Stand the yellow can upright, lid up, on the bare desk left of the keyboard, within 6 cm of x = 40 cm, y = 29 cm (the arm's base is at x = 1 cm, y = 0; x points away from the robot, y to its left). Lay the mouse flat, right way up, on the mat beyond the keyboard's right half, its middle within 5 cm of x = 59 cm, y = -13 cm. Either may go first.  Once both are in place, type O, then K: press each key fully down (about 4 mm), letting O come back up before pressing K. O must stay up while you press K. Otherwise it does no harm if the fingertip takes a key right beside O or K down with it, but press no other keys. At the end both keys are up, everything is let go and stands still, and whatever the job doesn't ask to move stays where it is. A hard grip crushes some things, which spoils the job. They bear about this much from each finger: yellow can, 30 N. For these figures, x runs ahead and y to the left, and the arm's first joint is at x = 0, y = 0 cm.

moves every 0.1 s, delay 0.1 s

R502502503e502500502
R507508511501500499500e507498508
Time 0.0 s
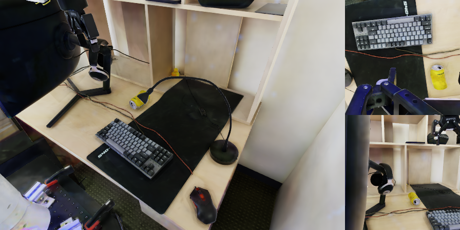C540 R432559398508600497430507571088e379486289

R514517524503499499500e515497517
R523529539504499498500e524496529
R531542551505499497500e533496542
R536554561505499496500e540498553
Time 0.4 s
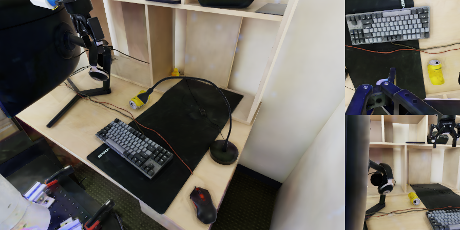C540 R435563405509600502429505571088e382485293

R538566569506499496500e544502564
R536575574506498495500e546508572
R534582575507497495500e545515578
R529587575507497494500e542522581
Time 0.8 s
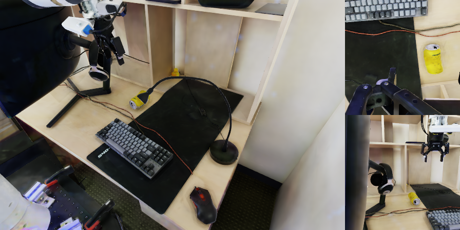C540 R444582422512599510428502569088e393486309

R524591571507496494500e538529582
R519592565507495494500e532535580
R513590557507494494500e526540576
R509585549507494495500e520542569
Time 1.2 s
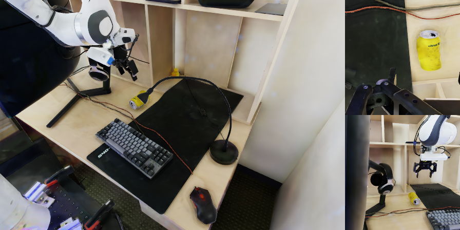C540 R449610440516597518424500565088e403492330

R505576540506494495500e515541560
R503564533505495495500e511538550
R503549526504496496500e507532538
R504531520504497497500e504523526
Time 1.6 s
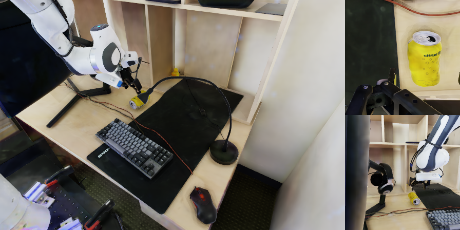C540 R448634450518595525420499560088e408503346

R506514515503498497500e502514515
R507502511502499497500
R507497509
R506495508
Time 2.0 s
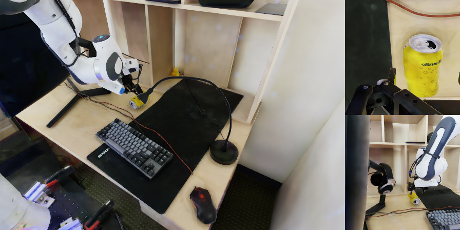C540 R448641452518595527418499557088e409507352

R505497506
R505498505
R504499504
R503500503
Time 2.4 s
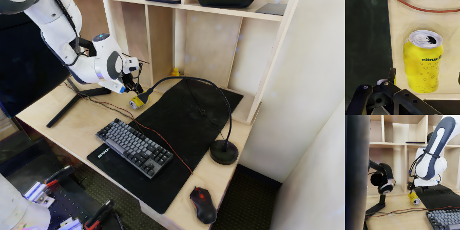C540 R449640453519594528418500558088e409508352

R501501502
hold
hold
hold
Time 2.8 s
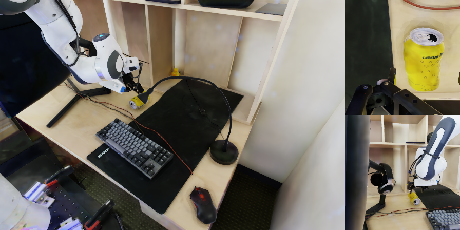C540 R449640454520594528418500558088e409508352

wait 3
R502509503
R504519506
R506529509500499501500
R507535511
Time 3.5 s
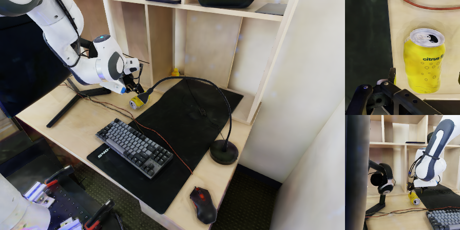C540 R450643455520594528418500558088e409510354

R507535512
R509533513
R508525511
R508518509
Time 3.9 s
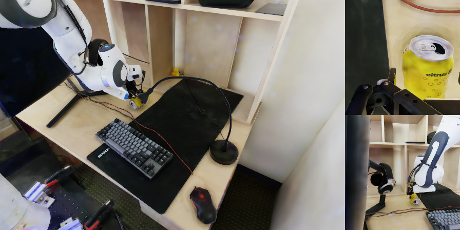C540 R451653457519594527418500557088e411517359

R506511507
R505506505
R504502504
R504500502
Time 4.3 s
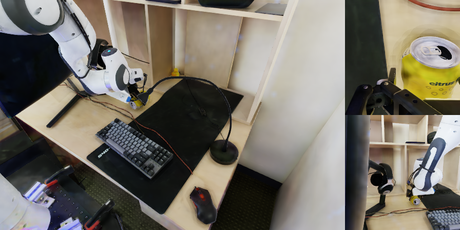C540 R452656459520594527418500557088e412520362

R503500501501500500471
R503500500500500500471
R502500500500500500473
R501500500500500500484
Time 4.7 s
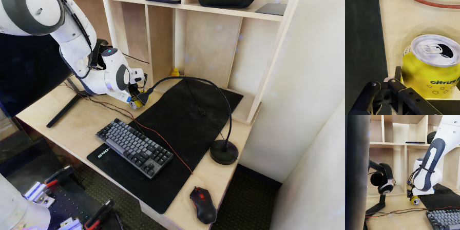C540 R452656459520594528418500557064e412520362

R501500500500500501495
hold
hold
hold
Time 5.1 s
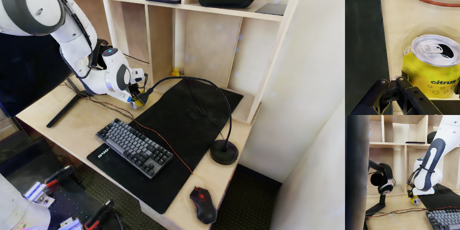C540 R453656459520594528418500558059e412520362

R498500501
R498500501
hold
hold
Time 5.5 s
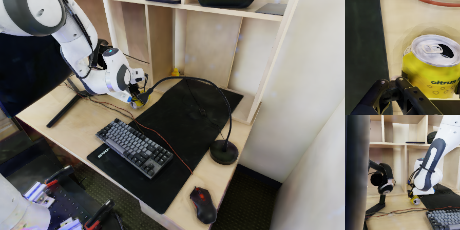C540 R453656459519594528418500558059e413520362

R498490498498500501500
R495480497497501502500
R489470492492503505500
R483460487488504508500
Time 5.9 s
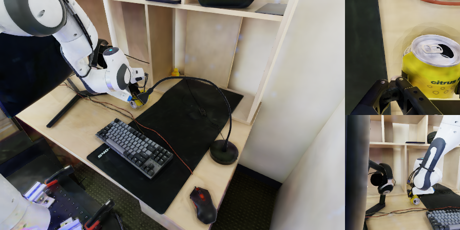C540 R452654459518595526418499558059e413519360

R477456483484505511500
R473455480483506513500
R471460479482507514500
R471466478482507515500
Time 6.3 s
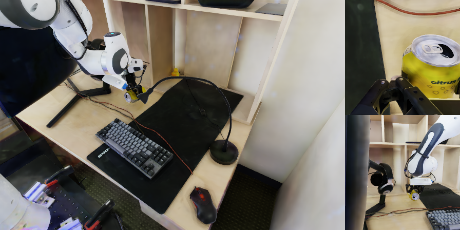C540 R446644457509599512421499562059e414514356

R471471479482507515500
R471474480482506516500
R471476481482507516500
R472477482483507516500
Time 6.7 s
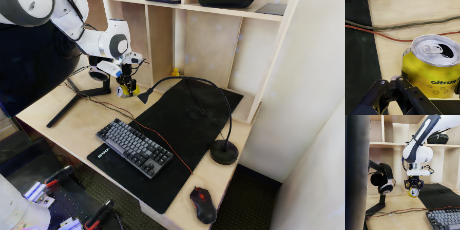C540 R436635450491599492426499568059e414512354

R472479484483507517500
R472481485483507517500
R480489491488506512500
R489495496492504507500
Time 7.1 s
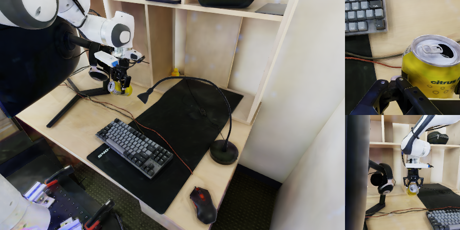C540 R429629446477595480430498571059e415513355

R494500498495503503500
R495501498496503502500
R495500498497502501500
R495498498497502501500
